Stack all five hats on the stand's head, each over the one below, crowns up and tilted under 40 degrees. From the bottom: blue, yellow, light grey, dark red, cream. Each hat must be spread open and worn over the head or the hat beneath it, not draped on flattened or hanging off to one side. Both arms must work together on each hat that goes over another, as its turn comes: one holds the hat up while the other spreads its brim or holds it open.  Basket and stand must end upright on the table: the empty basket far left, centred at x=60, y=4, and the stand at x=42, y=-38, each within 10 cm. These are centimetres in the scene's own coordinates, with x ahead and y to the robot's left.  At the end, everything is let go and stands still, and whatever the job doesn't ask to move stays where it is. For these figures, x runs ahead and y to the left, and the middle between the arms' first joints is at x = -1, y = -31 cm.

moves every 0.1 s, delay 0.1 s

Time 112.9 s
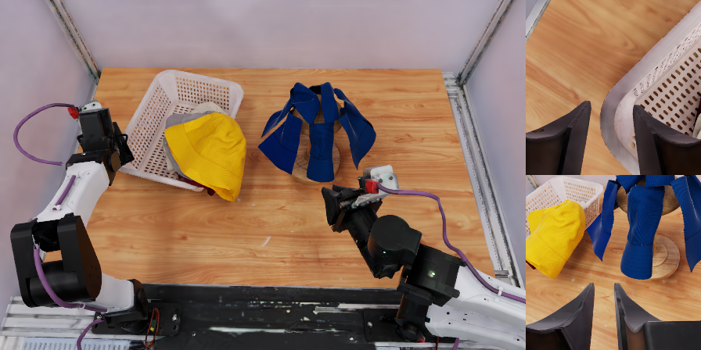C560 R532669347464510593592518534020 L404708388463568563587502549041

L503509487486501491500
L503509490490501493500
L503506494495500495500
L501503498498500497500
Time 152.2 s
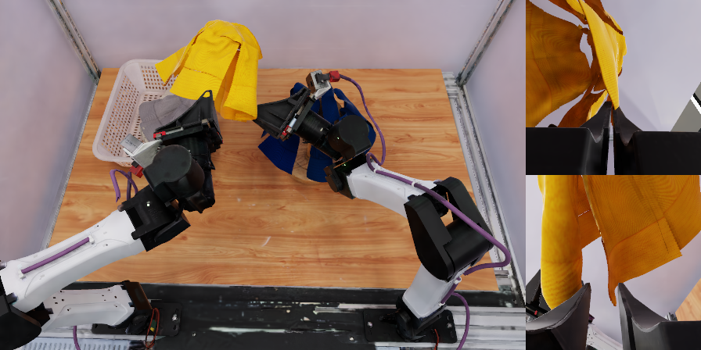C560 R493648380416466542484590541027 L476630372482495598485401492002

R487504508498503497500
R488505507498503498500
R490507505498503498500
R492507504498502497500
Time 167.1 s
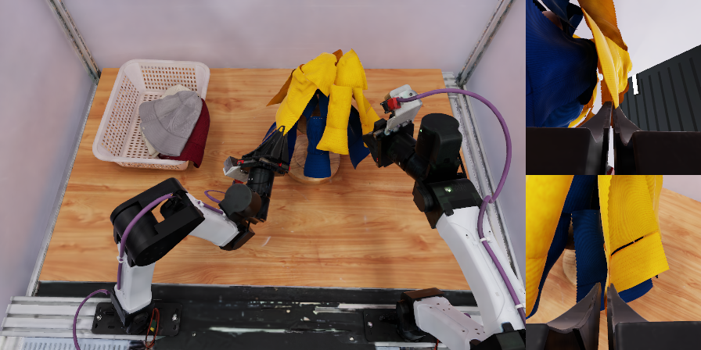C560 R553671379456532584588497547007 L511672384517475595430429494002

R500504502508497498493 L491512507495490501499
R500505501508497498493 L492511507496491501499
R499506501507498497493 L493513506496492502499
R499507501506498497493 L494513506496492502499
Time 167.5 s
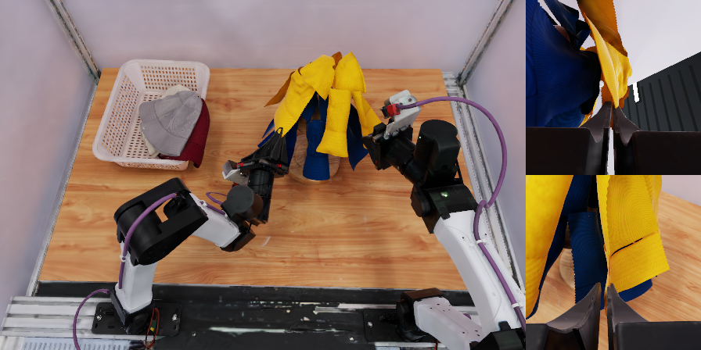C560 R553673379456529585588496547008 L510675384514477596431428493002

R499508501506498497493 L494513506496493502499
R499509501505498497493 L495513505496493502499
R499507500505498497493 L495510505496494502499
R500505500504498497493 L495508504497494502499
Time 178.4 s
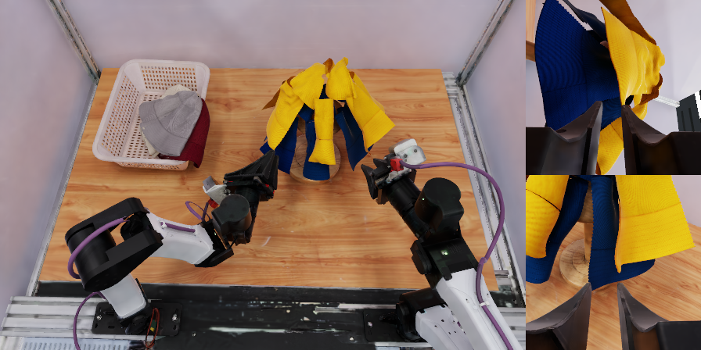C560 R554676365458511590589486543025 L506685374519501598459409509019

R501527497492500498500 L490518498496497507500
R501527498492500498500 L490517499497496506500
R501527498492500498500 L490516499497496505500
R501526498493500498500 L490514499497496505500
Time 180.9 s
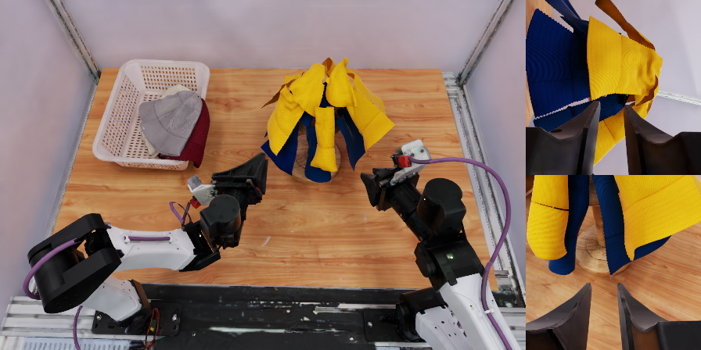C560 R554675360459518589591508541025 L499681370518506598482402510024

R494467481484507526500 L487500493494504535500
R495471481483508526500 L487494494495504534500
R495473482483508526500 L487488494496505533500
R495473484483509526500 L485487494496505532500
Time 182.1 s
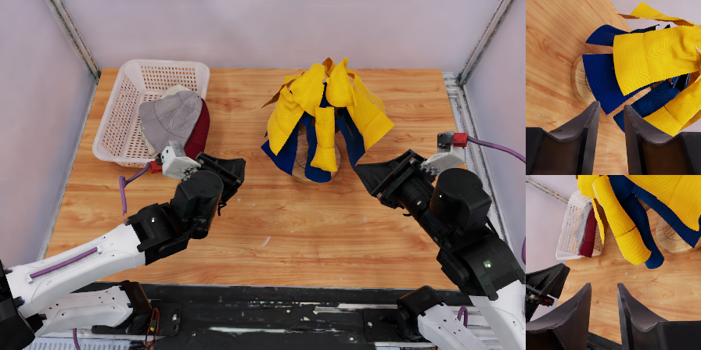C560 R546654350460524588567573511025 L486675364516529594561422514024

R496477499487514526500 L475496500497508529500
R496477499487514526500 L474494501497508529500
R495478498487513526500 L475492501497509528500
R496479498486513525500 L475491501498509528500
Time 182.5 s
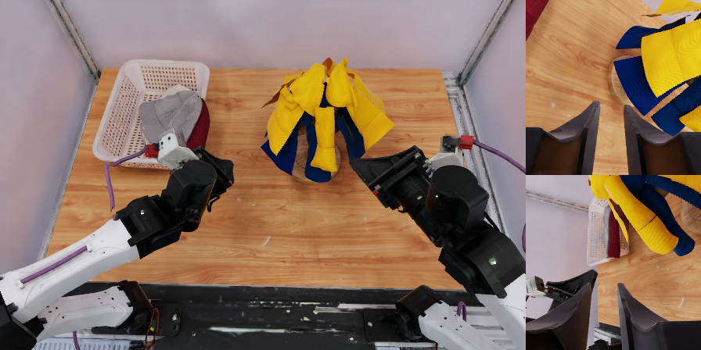C560 R543649349461526588546589494025 L478677364512537592583446511024

R497478499486514525500 L475492500498509528500
R496478499487514525500 L475492500498509528500
R496479499487514525500 L475490500498509527500
R497480499487514525500 L474489501498508527500
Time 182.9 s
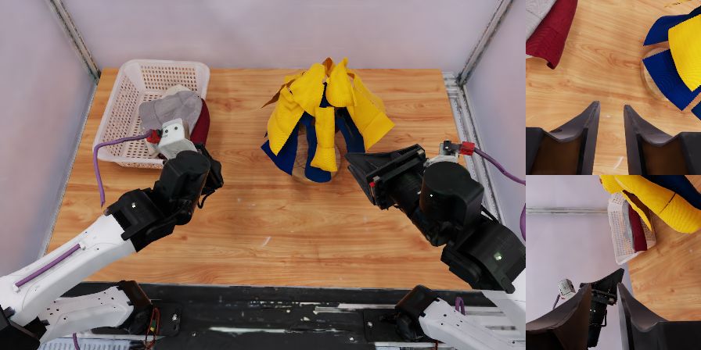C560 R539643348461528588524595480025 L471678364509543590595470505024

R499479499487515525500 L474489502498508527500
R499479499487514525500 L474490502498508527500
R502485500490512518500 L474491502498508527500
R505490502493510511500 L474492502498508528500
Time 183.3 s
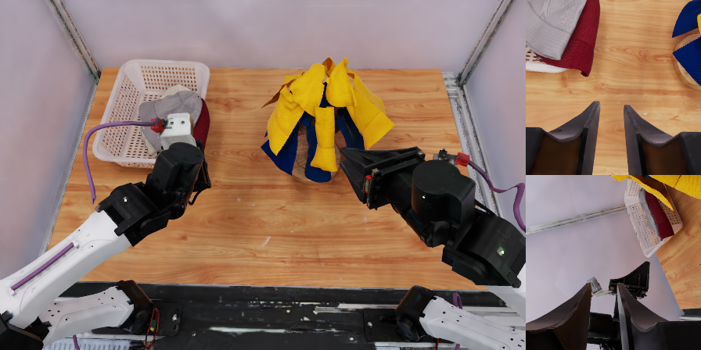C560 R536639347462530587503595469025 L465677365505546589600492498024

R507495502496507506500 L474494503498508528500
R507495501498505503500 L474495505498509527500
R506494500499504501500 L473499507498509526500
R506495500500503500500 L473503509497510526500
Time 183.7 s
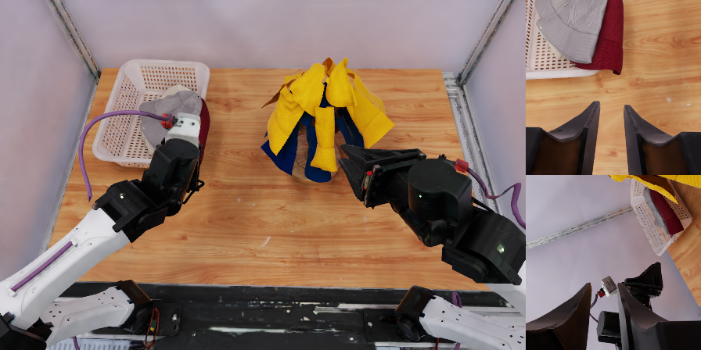C560 R537638348464532588494593464025 L456678366499549587597522489024

R505495500 L473509509496511526500
R502498500 L473516510495512526500
L475519510495512525500
L480515510497512521500
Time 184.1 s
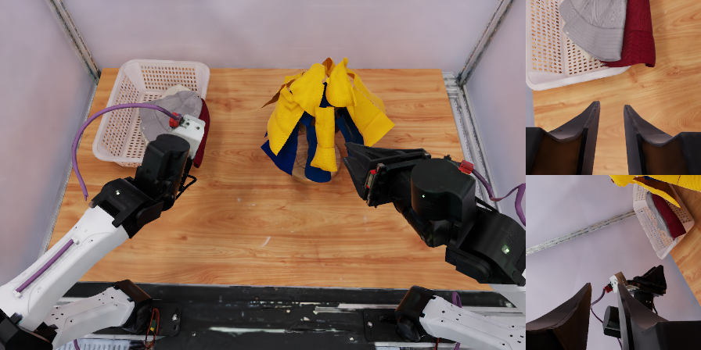C560 R538637348466531589493593464025 L447683368494553585587545478024

L485510510499511517500
L491503508500508511500
L493501508501506508500
L493499507501505506500
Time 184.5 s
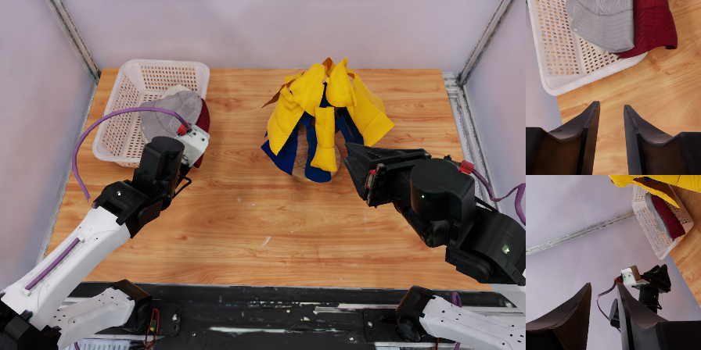C560 R538637348467532589494593464025 L444686369493555583577556469024

L492502507501504506500
L491503506500503506500
L492502506501503505500
L492502506501503505500
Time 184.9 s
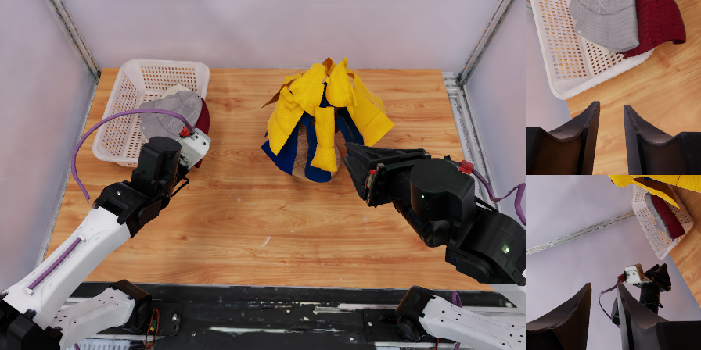C560 R538637348467532589494593464025 L441688371493555583571561465024

L493502505501502504500
L496500504
L498497504
L498496503
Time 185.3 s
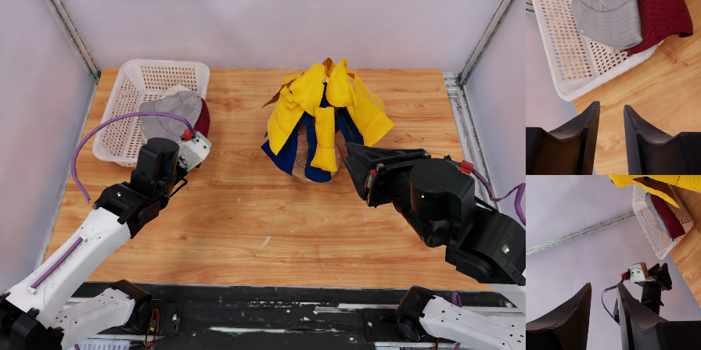C560 R538637348467532589494593464025 L440689371492555583566565463024

L498497503
L498497503
L499498502
L500498501
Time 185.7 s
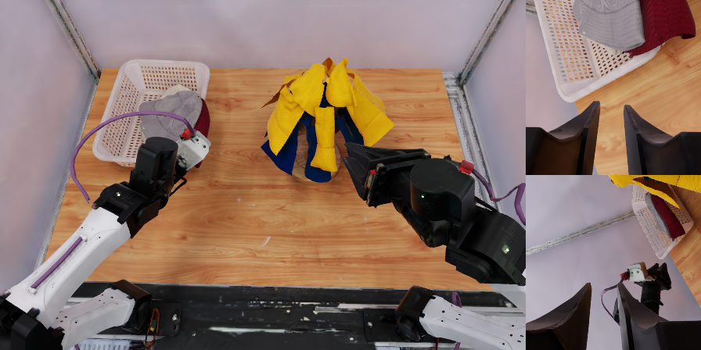C560 R538637348467532589494593464025 L439689372492555583566565463024

hold
hold
L505508506499502503500
L510515511499503507500
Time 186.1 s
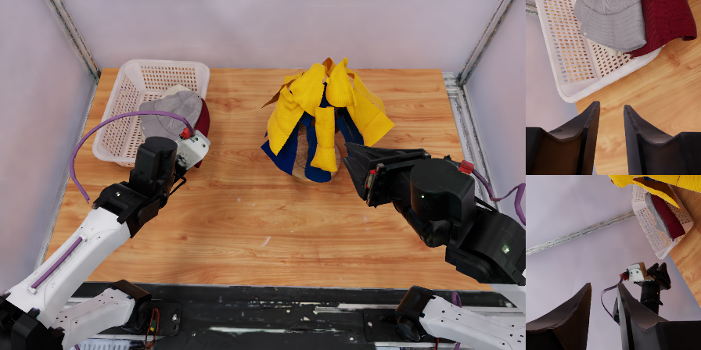C560 R538637348467532589494593464025 L440688372493554584567565464024

L513521514499504509500
L510518510499503509500
L509511508501503508500
L507505508502502507500
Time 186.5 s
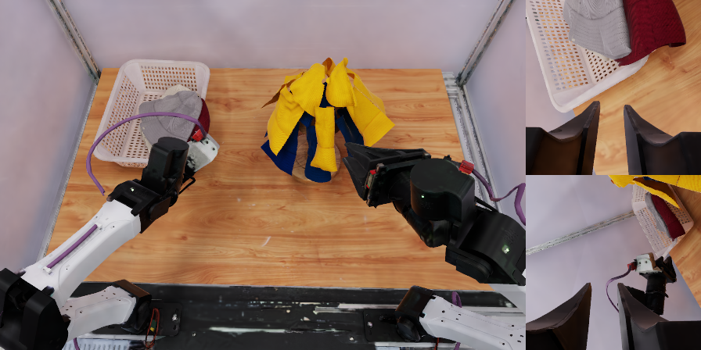C560 R538637348467532589494593464025 L442695375492556582561568460024

L507506508502502507500
L506509507500502508500
L505509505500502507500
L505507505501502507500
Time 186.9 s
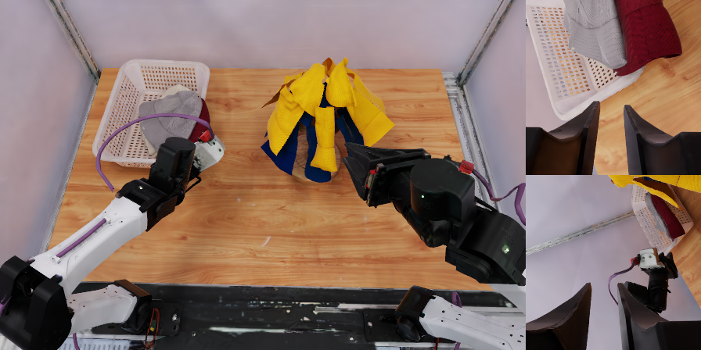C560 R538637348467532589494593464025 L444697378492555583558571459024

L505507504501501507500
L505507504500501507500
L504505503500501506500
L502502501500500504500
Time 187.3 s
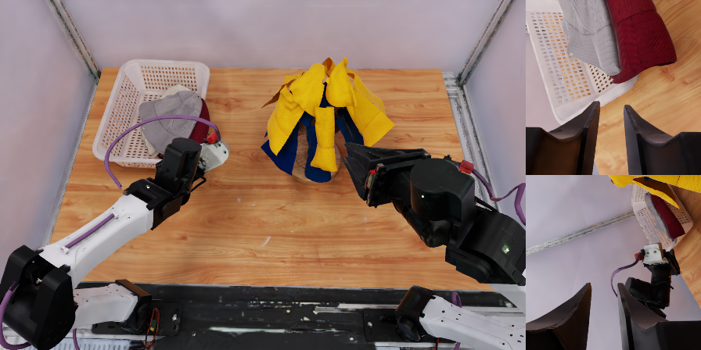C560 R538637348467532589494593465025 L445699380491555583554573458024

L501500500501500503500
L501499499501500503500
L501500499501500503500
L500501498500500503500
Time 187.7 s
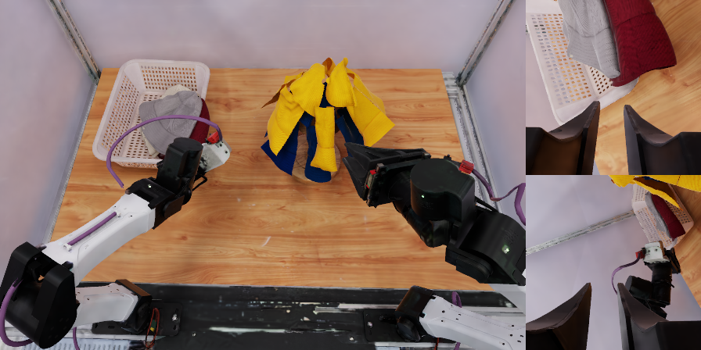C560 R538637348466531589494593465025 L446699380491555583554573458024

L500501498
L499501498
hold
hold
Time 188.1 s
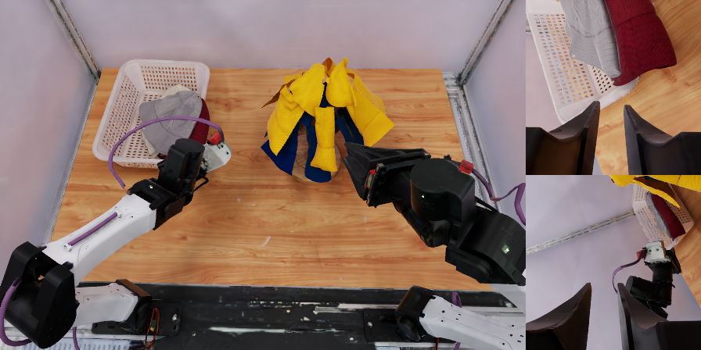C560 R538637348466531589494593465025 L446699380490554584553574459024

L500502499
L500502499
L500502499
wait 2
L494505508496497500500
L488509516493494499500
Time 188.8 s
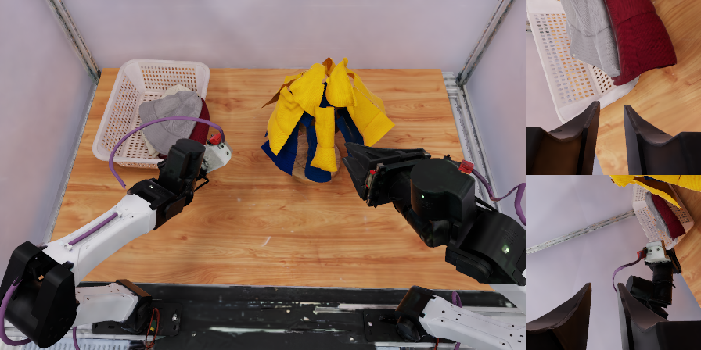C560 R538637348466531589494593465025 L446699380489554584552574458024

L485511523492492499500
L484503528494491496500
L491495528498494494500
L494494525500496494500
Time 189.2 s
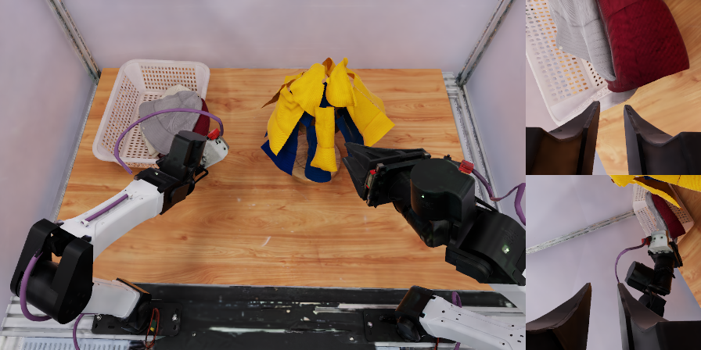C560 R538637348466531589494593465025 L441706384481562576552572454024

L497494523501498494500
L498495523502499494500
L498493524503499494500
L499490525505500495500
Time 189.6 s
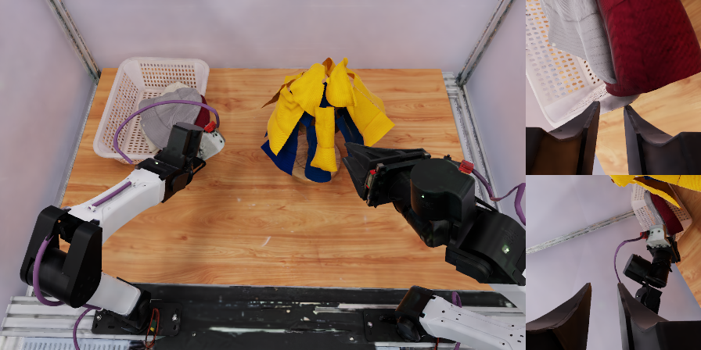C560 R538637348466531589494593465025 L438709388479566572554569452024

L500487525506500495500
L500487525506501495500
L500488524506501495500
L499488524506501495500
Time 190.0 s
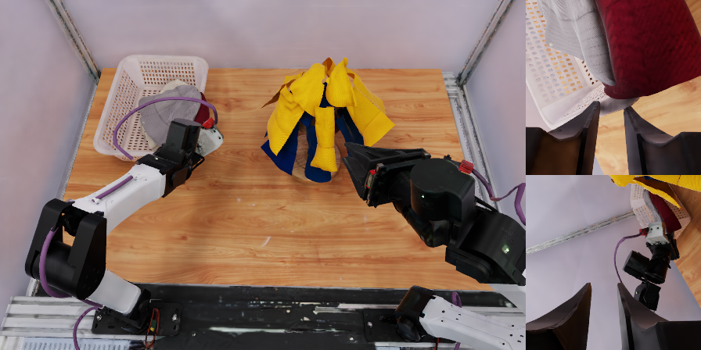C560 R538637348466531589494593465025 L437709390479566573555569453024

L500489522505500495500
L501488520505500496500
L502488517505500496500
L502488514505500496500
